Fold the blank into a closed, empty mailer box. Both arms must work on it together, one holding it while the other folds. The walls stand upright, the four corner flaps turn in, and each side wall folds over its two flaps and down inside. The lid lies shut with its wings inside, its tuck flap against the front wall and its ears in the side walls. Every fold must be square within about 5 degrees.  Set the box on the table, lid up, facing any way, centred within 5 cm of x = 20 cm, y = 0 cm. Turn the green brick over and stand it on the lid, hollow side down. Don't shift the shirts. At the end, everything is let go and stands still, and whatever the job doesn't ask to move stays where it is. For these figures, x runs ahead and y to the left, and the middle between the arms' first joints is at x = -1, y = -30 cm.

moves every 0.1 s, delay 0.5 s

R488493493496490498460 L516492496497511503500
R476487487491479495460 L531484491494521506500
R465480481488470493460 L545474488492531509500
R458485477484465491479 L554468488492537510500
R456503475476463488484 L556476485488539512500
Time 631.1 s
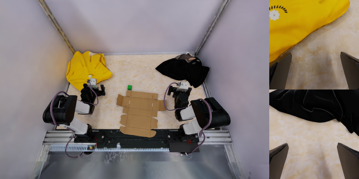C561 R576697364520515597598491481091 L424703373505528596600504494090

R456513472471462487494 L556488479484540513500
R455526471470460486500 L558503477481542514500
R453530471472458487500 L560511478482544514500
R451532472474456487500 L562517479483546514500
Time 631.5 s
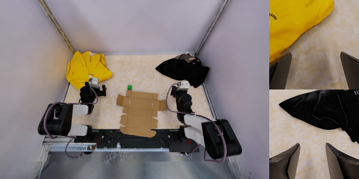C561 R570686361504510599599489497044 L431697371519530593597508478090

R450530473476454488500 L562521478483547514500
R448521474479453490500 L560517478484547514500
R446515474482452492500 L559512479486547513500
R446513473483452492500 L558510479486547512500
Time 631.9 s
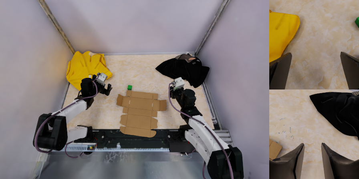C561 R558683355473529592592480533033 L447689369546542578581515444090

R448511473484453493500 L556511477485547512500
R454515473485457494500 L550516474485543511500
R460519472486461495500 L543519471485540509500
R475514476490473497500 L525515472488528506500
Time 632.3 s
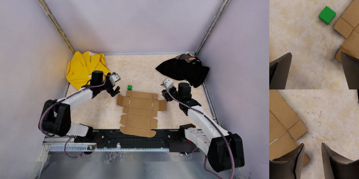C561 R545694350447556564569484571033 L466694366565561545548513413090

R485506482494483500500 L510507476491517502500
R493497490498491502500 L501499481494509500500
R494493495499494503500 L501494488496505498500
R493493496499495503500 L502493492496504497500
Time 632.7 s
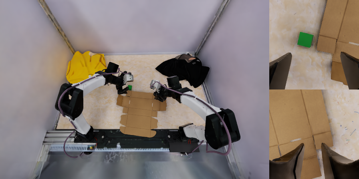C561 R531699345433569528533494594033 L484698365568573510507507400090

R493492497499496503500 L503492493497503496500
R494494498499497503500 L504492496498502496500
R496497497499498502500 L503494498498501497500
R498499497 L502495500
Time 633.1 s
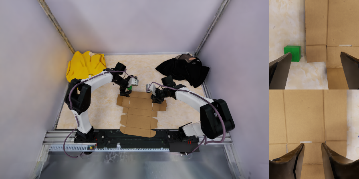C561 R527703341433573512517499598033 L488703360563577493489500401090

R499500498 L501496502
hold
L498501501
L498501501
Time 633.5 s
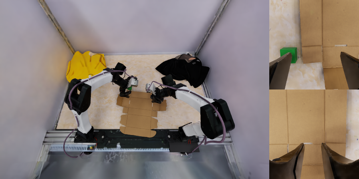C561 R526701340431572511514499599033 L488702358564576489486498401090

L498501501
L499501501
hold
hold
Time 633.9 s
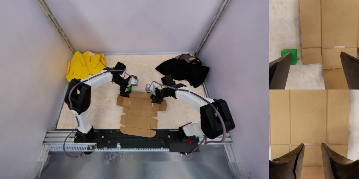C561 R526701339430571509513500599033 L489700358565575488485497401090

R498507499 L505506499
R495514497 L512511497499499501500
R493521495 L517515495498499501500
R494528492499500499500 L521520494496499501500
R496530492 L524524492495499502500
R496528495 L524525492496498502500
R498525498 L518521496498498501500
R500523500501503499500 L513517499
R506521499499504497500 L507517500
R510520496498504495500 L504519498
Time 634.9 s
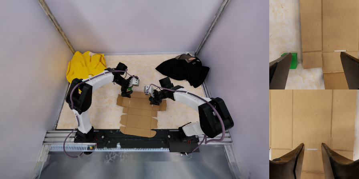C561 R523705337430571507510501599033 L492703357566574488486496401090

R512519493497504493500 L502520496499498503500
R512516494497504494500 L501518496498499503500
R512516493497504494500 L501516496499499503500
R512516492496504494500 L502516496499499503500
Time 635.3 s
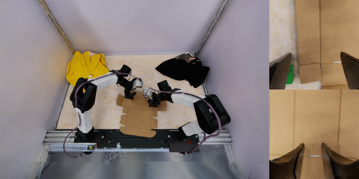C561 R521711336429570506509501600033 L497706356566574486486494401090

R513517490495504493500 L502515497
R514518489495504492500 L502516496
R516520487494504491500 L501517495499499503500
R517521487494504491500 L501517495499499503500
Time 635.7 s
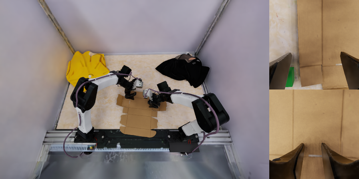C561 R522714335431572506510502599033 L497708356566574487487494401090

R516521487494504491500 L501516494499499503500
R516521487494504491500 L501515495499499503500
R516521487494504491500 L501514495499499503500
R516521487494504491500 L501513495499500503500
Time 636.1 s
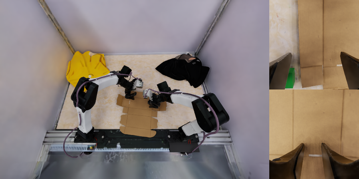C561 R522714335431572506511502599033 L498709357566574487487494401090

R516521487494504491500 L501513494499500503500
R516521487494504491500 L500512495499500503500
R516521487494504491500 L499508497
R516521487494504491500 L499503501
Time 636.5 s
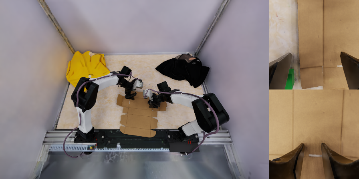C561 R522714335431572506511502599033 L498710357567573487487494401090

R516521487494504491500 L499500502
R516520487494504491500
R516521487494504491500
R516521487494504491500
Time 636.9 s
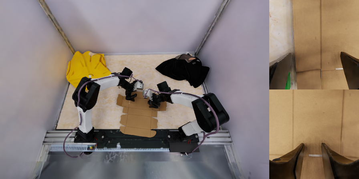C561 R522714335431572506511502599033 L498712355565574486487493401090

R516521487494504491500 L500500500500500500474
R516521487494504491500 L500500500500500500474
R516521487494504491500 L500500500499500500481
R516521487494504491500
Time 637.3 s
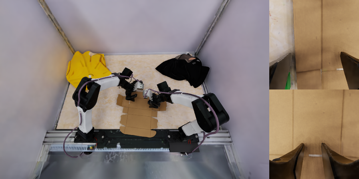C561 R522714335431572506511502599033 L498713355565575487487493401090

R516521487494504491500
R516521487494504491500
R516521487494504491500
R516521487494504491500 L500495498499500500491
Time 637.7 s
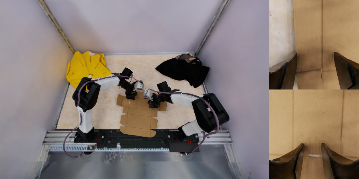C561 R522714335431572506511502599033 L498713356565575487488493401065

R516521487494504491500 L500490497499500500491
R516521487494504491500 L500485496500500500484
R516521487494504491500 L500480495501500499490
R517521487494504491500 L500476492502500499485
R517521487494504491500 L500472488502500498490
R517521487494504491500 L499472485502500498487
R517521487494504491500 L498476482502501499492
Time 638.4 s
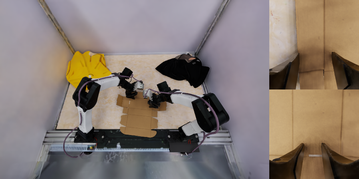C561 R522714335431572506511502599033 L498713356564576488488494401056

R517520487494504491500 L498483485501501500495
R517521487494504491500 L498488490
R517521487494504491500 L498490493501500500492
R517521487494504491500 L498489493502499500492
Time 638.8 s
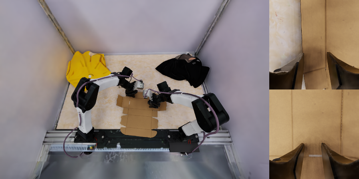C561 R522714335431572506511502599033 L498710356565575490488497401039

R517521487494504491500 L498489494502500499494
R517521487494504491500 L499488496
R517521487494504491500 L501488503503500499500
R517521487494504491500 L501489506503500499500
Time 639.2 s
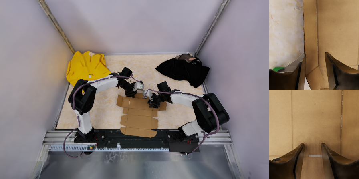C561 R522714335431572506511502599033 L498707353565575489487496401033

R517520487494504491500 L501489507503500499500
R517521487494504491500 L502492507503500498500
R517521487494504491500 L503495507504500498500
R517521487494504491500 L503498506504500498500
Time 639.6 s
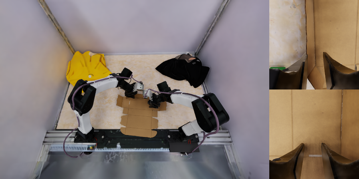C561 R522714335431572506511502599033 L497707351564576488488495401026

R517521487494504491500 L503500506504500498500
R517521487494504491500 L503500506503500498488
R517521487494504491500 L502501504503500499488
R517521487494504491500 L502501503502500499491
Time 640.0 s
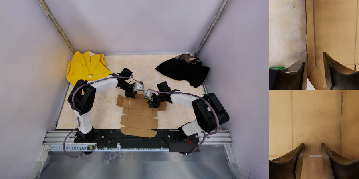C561 R522714335431572506511502599033 L497707351564576488488495401026

R517521487494504491500 L501500503
R517521487494504491500 L501500503
R517521487494504491500 L501500503
R517520487494504491500 L501501502502500499485
R517521487494504491500 L501501502502500500485
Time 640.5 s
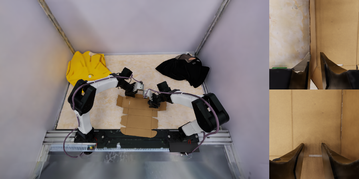C561 R522714335431572506511502599033 L498707352565575489488496401015

R517521487494504491500 L500500501501500500492
R517521487494504491500
R517521487494504491500 L499500502
R516520486493504492500
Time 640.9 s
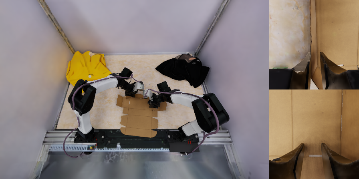C561 R522714335431572506511502599033 L498707352565575489488497401012

R516520486493504492500
R516520486493504492500
R516520486493504492500 L499500502
R516520486493504492500
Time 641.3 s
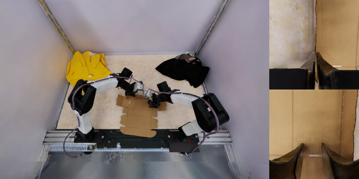C561 R522714335431572506511502599033 L498707352565575489488497401002

R516520486493504492500
R516520486493504492500
R516520486493504492500
R516520486493504492500
R516520486493504492500 L496501500501501500540
R516520486493504492500 L492502499501501500540
R516520486494504492500 L489503497501501500540
R516520486493504492500 L488501497501501500518
R516520486493504492500 L480496498501500499514
R516520486493504492500 L474491500502500498507
R516520486493504492500 L468488500502500497500
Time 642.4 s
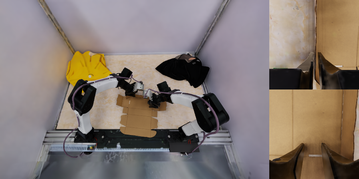C561 R522714335431572506511502599033 L498708352565575490488497401023

R516520486493504492500 L467485499503501496500
R516520486493504492500 L476485492502502496500
R516520486493504492500 L485486485500502496500
R516520486493503492500 L496486480499503496500
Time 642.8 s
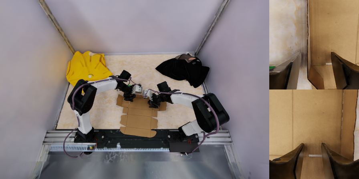C561 R522714335431572506511502599033 L493713350563577488487495401055

R516520486493503492500 L500487481498502496500
R516520486493504492500 L504487483499502496500
R516520486493504492500 L507487484499502496500
R516520486493503492500 L509487486499502496500
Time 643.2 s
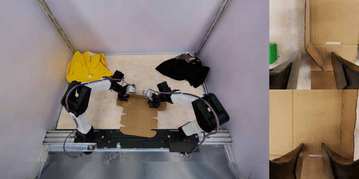C561 R522714335431572506511502599033 L483712351563577492489499401055

R516520486493504492500 L511487486499501496500
R516520486493504492500 L511487488499500496500
R516520486493504492500 L511488488499499496500
R516520486493503492500 L512487490499499496500
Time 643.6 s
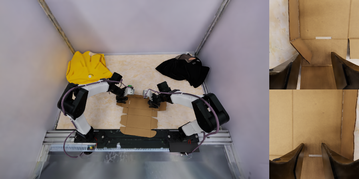C561 R522714335431572506511502599033 L481712346562578492489498401055

R516520486493503492500 L513488492499499496500
R516520486493503492500 L513488493499499497500
R516520486493503492500 L512489494499499497500
R516520486493503492500 L509489496
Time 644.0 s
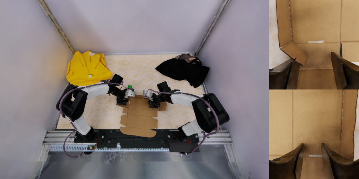C561 R522714335431572506511502599033 L482712343563577491487499401055

R516520486493504492500 L505489497
R516520486493503492500 L503490498
R516520486493503492500 L503490498
R516520486493504492500 L503490498
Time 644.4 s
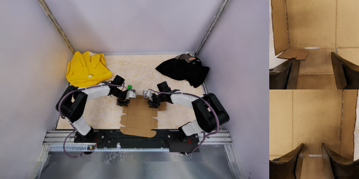C561 R522714335431572506511502599033 L485712341564576490487499401055

R516520486493503492500 L503490498
R516520486493503492500 L496481496499489497500
R516520486493503492500 L489473494499480496500
R516520486493504492500 L483468492499472495500
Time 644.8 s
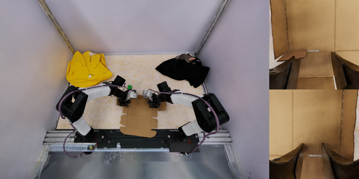C561 R522714335431572506511502599033 L486712340564576490487499401055

R516520486493503492500 L481466497500467494500
R516520486493503492500 L489479499499463496511
R516520486493503492500 L496492498497460498511
R516520486493503492500 L502502498496457499508
